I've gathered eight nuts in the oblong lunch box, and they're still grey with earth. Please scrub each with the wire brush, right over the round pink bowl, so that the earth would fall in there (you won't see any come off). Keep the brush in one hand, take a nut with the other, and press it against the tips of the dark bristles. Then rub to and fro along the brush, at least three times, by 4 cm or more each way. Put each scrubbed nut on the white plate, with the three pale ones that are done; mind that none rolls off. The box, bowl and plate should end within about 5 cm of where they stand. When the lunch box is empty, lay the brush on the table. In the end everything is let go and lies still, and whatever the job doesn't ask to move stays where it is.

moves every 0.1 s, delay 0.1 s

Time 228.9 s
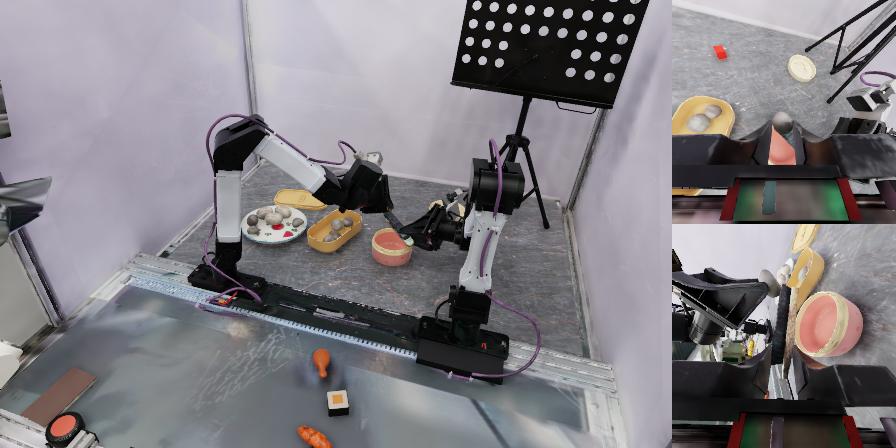C534 R549676500419519555535591521032 L538667527548535580587472460031

R503504504500503497490 L452492494481508523490
R503502504501503497490 L432491494474511524490
R503502504501503497490 L419493496471511521490
R503502504502502497490 L407507491469513522490
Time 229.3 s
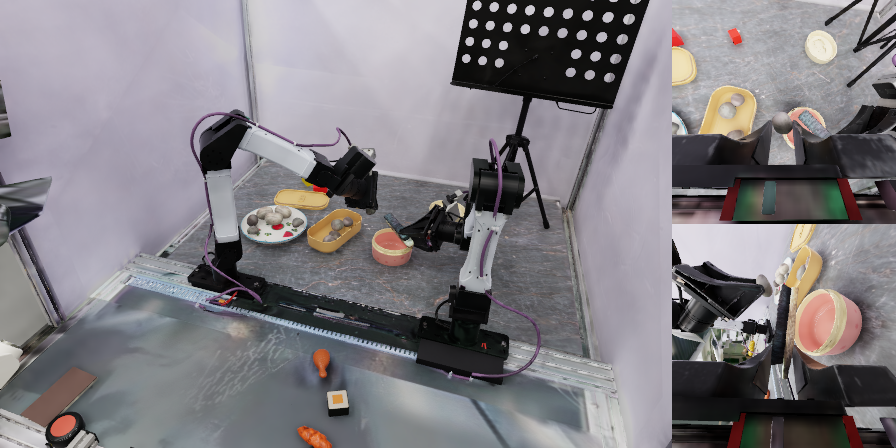C534 R549677500419520555536591519032 L523665528544557570589480460031

R503501504502502497490 L402519483468515525490
R502500504502502498490 L399527478467518527490
R502500503 L399529475466519527490
R502499503 L401523478468519525490
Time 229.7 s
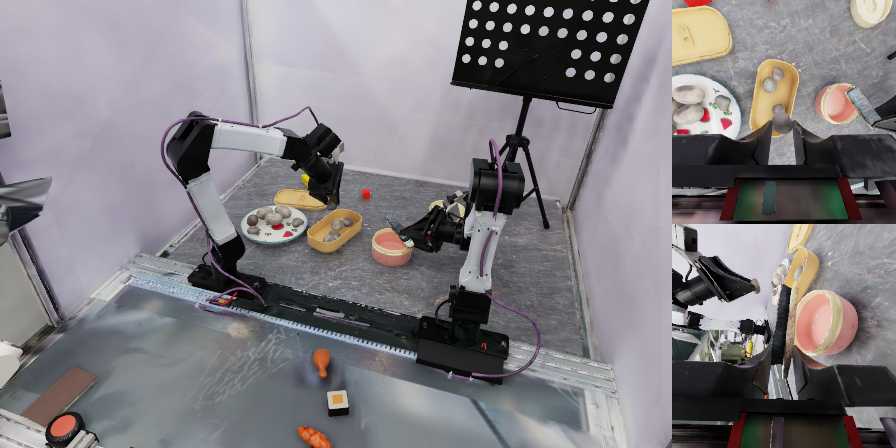C534 R550677501420521557538591519032 L494669530533581549591487460031

R501498502 L404516481470519522490
R501498501 L423507493480512516490
R500498501 L443498507489506510490
R500498501 L472493507495505504490
